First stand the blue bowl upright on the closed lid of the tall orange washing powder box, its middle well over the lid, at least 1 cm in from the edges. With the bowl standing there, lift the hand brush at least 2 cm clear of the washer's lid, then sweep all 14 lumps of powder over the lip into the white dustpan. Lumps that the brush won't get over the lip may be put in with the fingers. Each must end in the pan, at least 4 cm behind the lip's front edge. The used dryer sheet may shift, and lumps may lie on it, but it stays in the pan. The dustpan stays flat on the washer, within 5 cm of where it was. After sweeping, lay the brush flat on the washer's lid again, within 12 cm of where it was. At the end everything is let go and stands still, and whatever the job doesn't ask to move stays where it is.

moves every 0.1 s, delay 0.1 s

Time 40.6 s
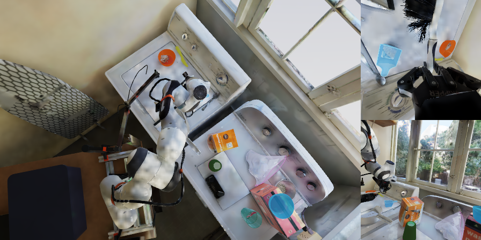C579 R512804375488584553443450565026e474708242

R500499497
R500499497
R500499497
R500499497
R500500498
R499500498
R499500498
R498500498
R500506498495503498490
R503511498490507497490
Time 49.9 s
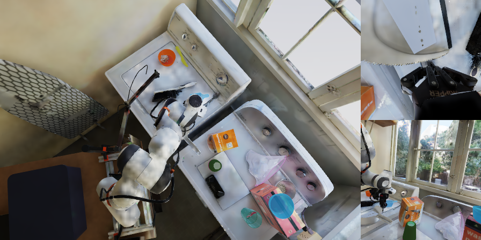C579 R512835331494599508464490593004e466702242

R497437485499497500496
R488443471497492499496
R480455459496488498496
R473471452494487498496
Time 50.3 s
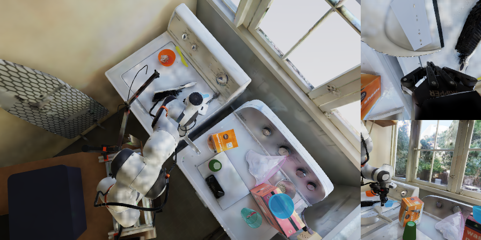C579 R512820329495600509458490590004e460696237

R470485449494486497496
R472492452494487497496
R477494456495488497496
R483494463496490496496
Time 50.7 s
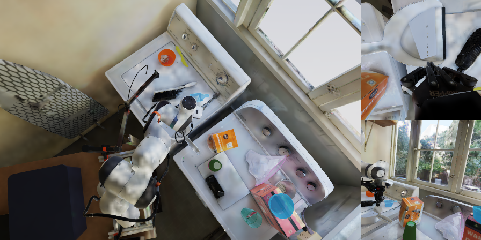C579 R504819319495600504447494585004e454690231

R489494470497492496496
R495497477498494496496
R498500483499496496496
R501502487499497496496
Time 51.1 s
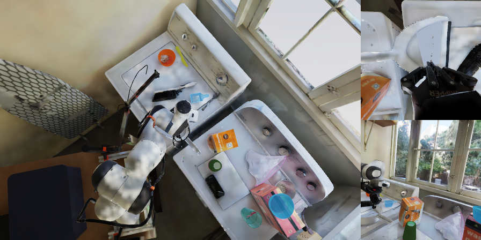C579 R499819312496600501441496581004e450688228

R502503489499497497496
R503503490499497497496
R503503491499498497496
R504503492499498497496
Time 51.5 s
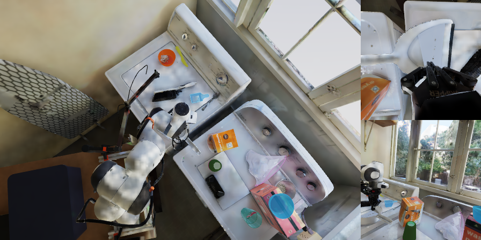C579 R498822310497600501439497579004e450687228

R504501494
R505499496
R506497497
R506497497
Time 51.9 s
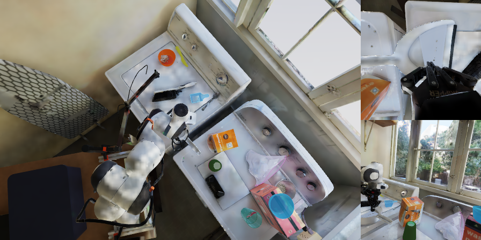C579 R498823309497600501439498579004e450687228

R506497497
R506497497
R505497498
R503497498
R501497499
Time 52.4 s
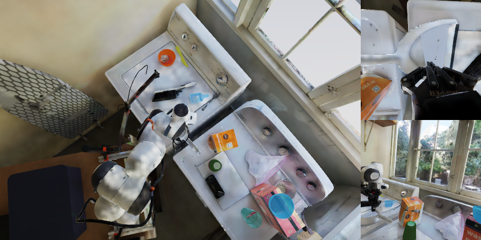C579 R499823308499600500438499578004e450687227

R500497500
R500498500
R500498500
hold
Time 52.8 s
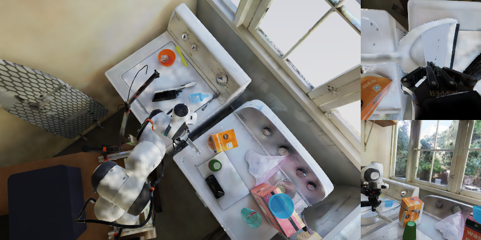C579 R499823309499600500438499578004e450687227

hold
hold
hold
hold
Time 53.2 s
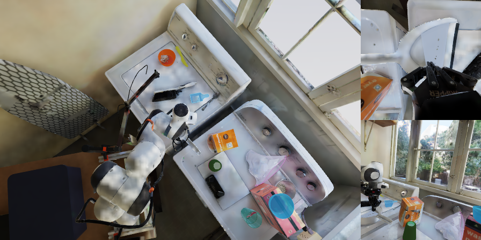C579 R499822309499600500438499579004e450687227

R499506499
R499511498
R500519498
R501526500
R502528502
R503527503
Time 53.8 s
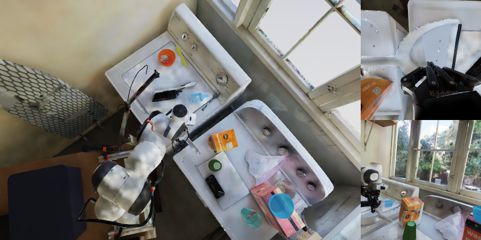C579 R499825307500600499438500578004e450688228

R504521503
R505514503
R505509503500501500534
R505507503500501500534
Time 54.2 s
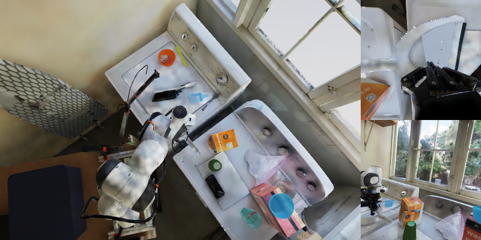C579 R498830307499600499438500579007e453689230

R505506503500500500532
R505506504500500500522
R504506504500500500513
R503505505
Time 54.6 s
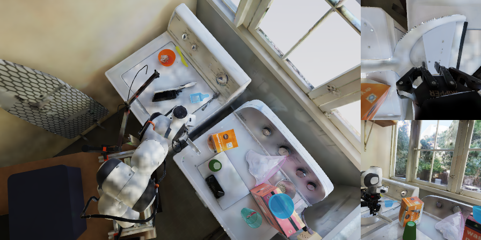C579 R499830307500600499438500579036e453689230

R502503505
R500501504
R500500503
hold
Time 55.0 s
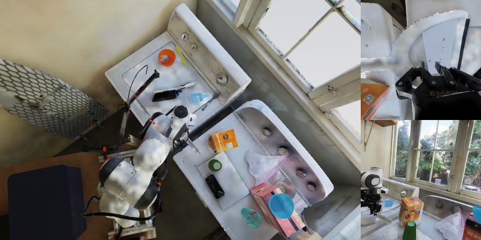C579 R500832308499600499438500579038e455690231

hold
R499499498
R499499498
R499499498
R499499498
R499493498
R499487498
R501470499
R501455499
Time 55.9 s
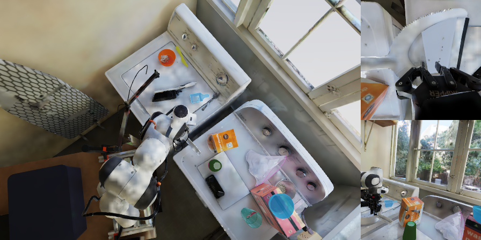C579 R500831309500600500438500579038e454690231

R513448509
R524448518
R539466531
R550485539500498503500
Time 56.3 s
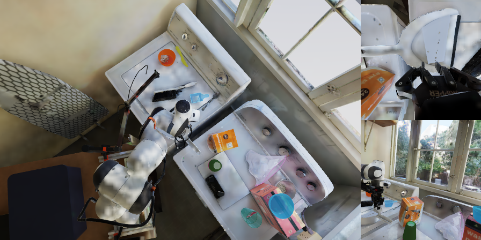C579 R506818312503600499440502580038e452689229

R547514535500498504500
R541537530499498504500
R526554519499498504500
R514559512499498504500
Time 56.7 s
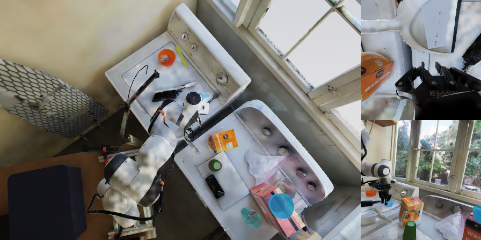C579 R518820322502600499440502580038e460695235

R508548509500498503500
R505535507
R504517506
R504506506
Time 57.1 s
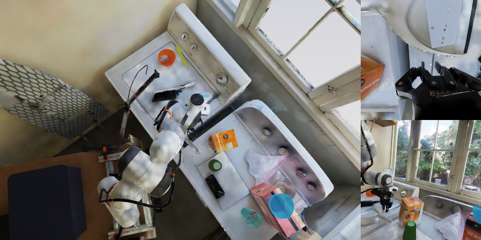C579 R519834323499600498439501579038e467701240

R504500505
R503499504
R502500503
R501500502
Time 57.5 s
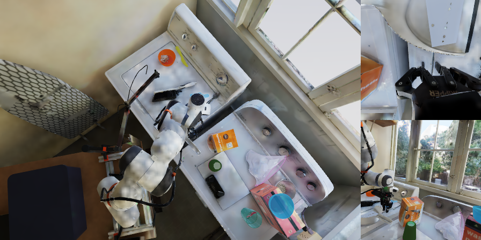C579 R520834323499600498439501579038e468702241

R501501502
R501501502
hold
hold
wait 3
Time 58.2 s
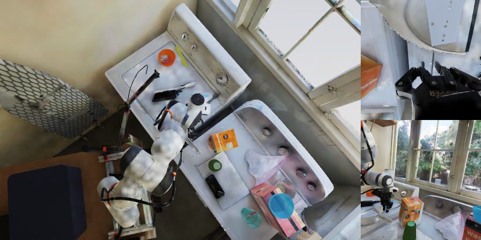C579 R520834324500600499439501579038e468702241

hold
hold
R501501502
R502502504501500500500
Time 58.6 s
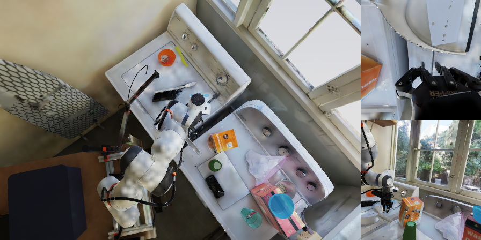C579 R521834324500600499438501579038e468703241

R501504504
R500507503
R500508501
R500509501
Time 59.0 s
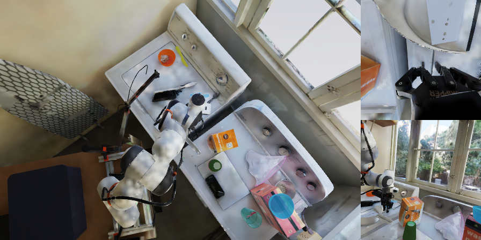C579 R521835325500600500438500579038e469703242

R500509500
R501508500
R500500500
hold
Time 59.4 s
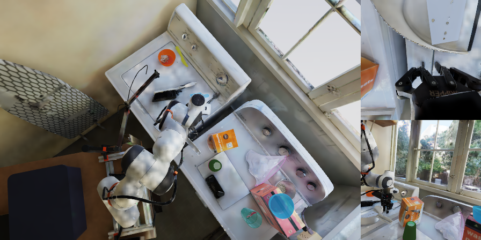C579 R521836325499600500438500579038e469704242

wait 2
R500502500500500500462
R500504500500500500462
R500504500500500500465
R499505499500500500475
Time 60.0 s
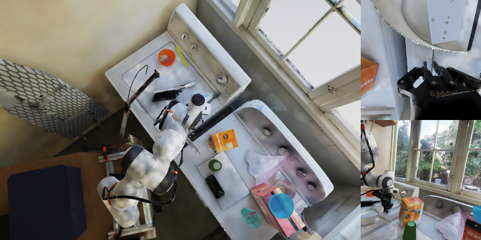C579 R521836325500600500438499579021e469704242

R499505498500500500485
R499504498500500500494
R499490498
R499476498
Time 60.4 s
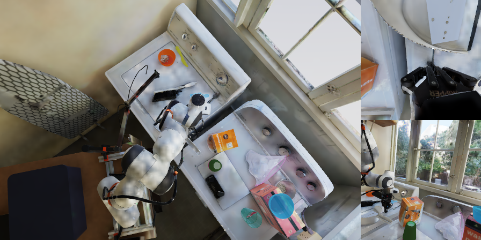C579 R521836325500600500438499579004e469703242

R498456497
R494439494499499500496
R481440483498495501496
R469448473498492501496
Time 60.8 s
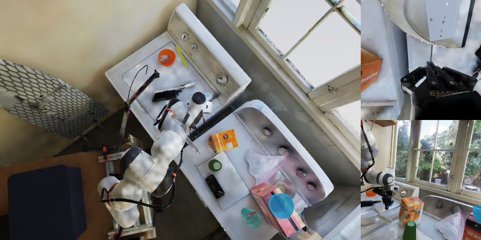C579 R522828327501600502437499578004e467701239

R463463468498491502496
R456478460498490502496
R454488457498489502496
R455492457498489502496
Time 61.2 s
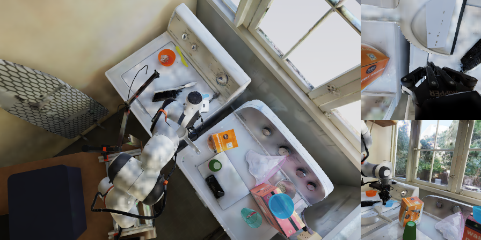C579 R514818321500600501429500570004e459693233

R464493465500492501496
R470493470501494500496
R474494474501494499496
R476495476501495499496
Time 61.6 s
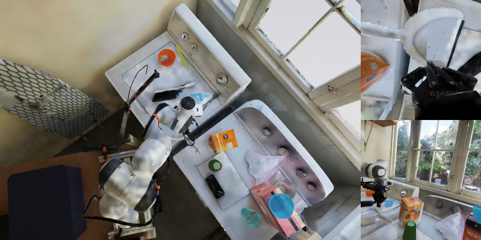C579 R506818314499600499423500564004e454689229

R478495478501496500496
R481495481501497500496
R484494482
R486494484501498499496
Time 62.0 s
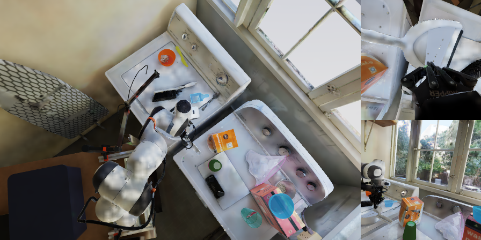C579 R502818310499600499420500560004e451687227

R486494485501498499496
R486494485501498500496
R487494486
R490493488
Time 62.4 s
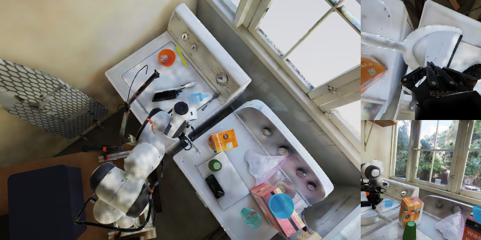C579 R499819308499600499418500557004e449686225

R493493490
R494493492
R494494492
R494494493
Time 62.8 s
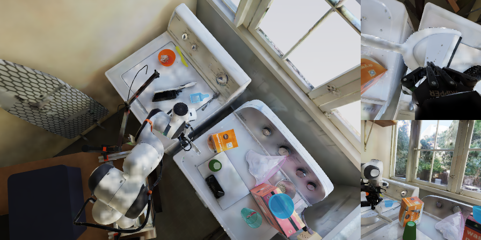C579 R498819307499600499418499557004e447686225

R495494493
R497495495
R498497497
hold
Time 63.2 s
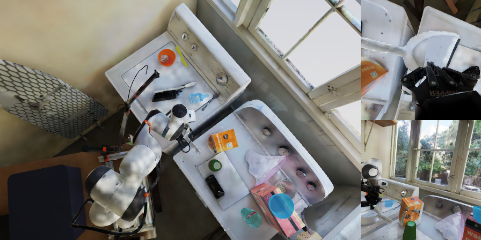C579 R497817305499600500418499558004e445685223

hold
R501502502
R501501502
R501501502
R501501502
R501501502
R501501502
R501501502
R501501502
R501501502
R501501502
R501501502
R501501502
R501501502
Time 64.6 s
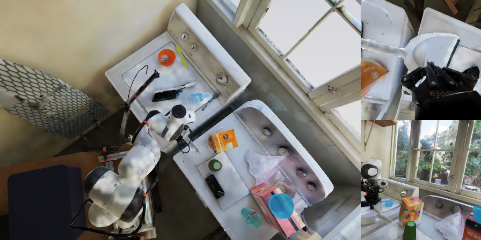C579 R497817305499600500418499558004e445685223

hold
hold
hold
hold
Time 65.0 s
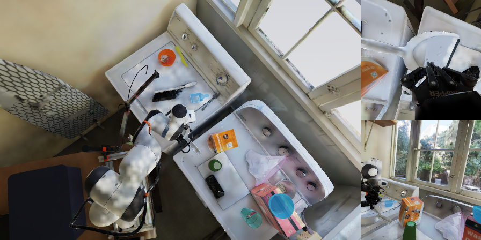C579 R497817306499600500418499557004e446685223

hold
R499504499500499499496
R499508498
R497520497
R496531495500498499496
R496535493499498498496
R496534493
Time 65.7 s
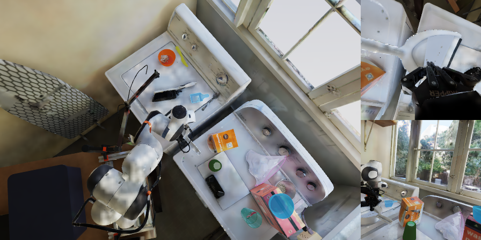C579 R497823306499600501417498556004e448686225

R498527494
R500520494
R501512494
R502506494
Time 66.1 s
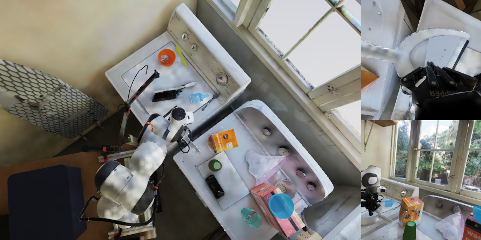C579 R496830306498600501416498555004e452688228

R501502495499501497524
R501501495499501497524
R501501495499501497522
R501501495499502498512
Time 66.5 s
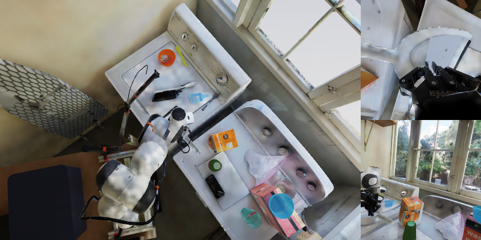C579 R496831306499600500416499554025e453689228

R500501495
R499500496
R499499497
R498499499
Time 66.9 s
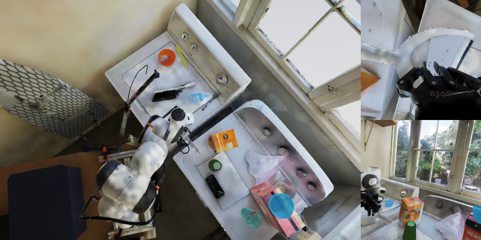C579 R496831305500600500417500556028e453689228

R498498499
R499497499
R500497499
R500497499
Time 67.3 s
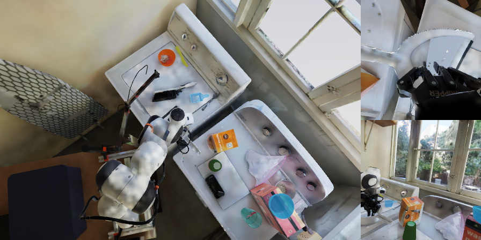C579 R496831305500600500417500556028e453689228

R500498499
hold
R499493499
R499487499
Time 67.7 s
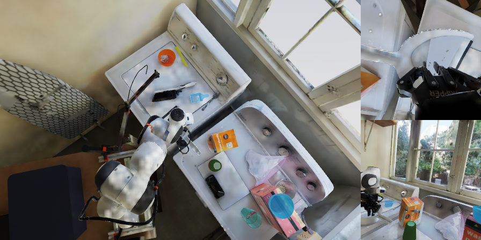C579 R496831305500600500417500556028e452688227

R499469499
R498453497
R500447480499494501500
R502446464499489501500
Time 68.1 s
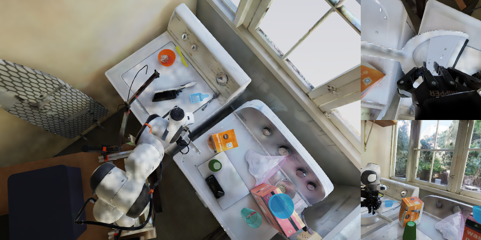C579 R497821304502600501417501556028e446685223

R507462439499484502500
R511479420499480502500
R513492408499478502500
R513499405499477502500
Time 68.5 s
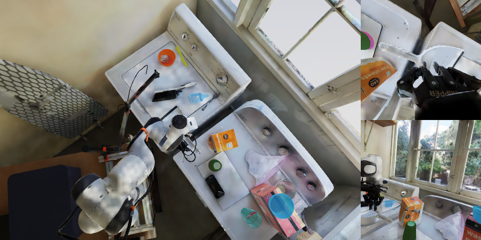C579 R502812286502600500409502541028e434681214

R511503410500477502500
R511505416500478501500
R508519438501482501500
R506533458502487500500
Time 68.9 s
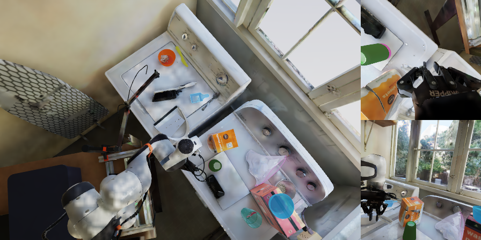C579 R506814262500600499403501525028e428680207

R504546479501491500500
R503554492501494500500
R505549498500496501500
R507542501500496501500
